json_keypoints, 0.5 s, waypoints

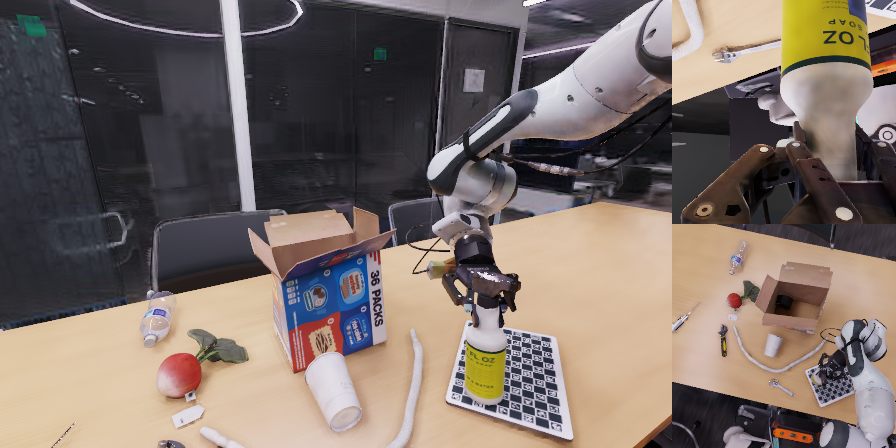R 426 -4 172, -73 44 -53, -55 -83 7, 38. Camera 70 440 512, 88 -38 -30, -40 -92 -2
{"arm": {"points": [513.3, -56.1, 235.6, 441.7, 20.2, 170.3, 410.1, -27.8, 174.3]}}

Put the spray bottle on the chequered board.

{"arm": {"points": [522.0, -58.0, 230.4, 441.7, 4.6, 166.1, 430.3, -11.9, 167.4]}}
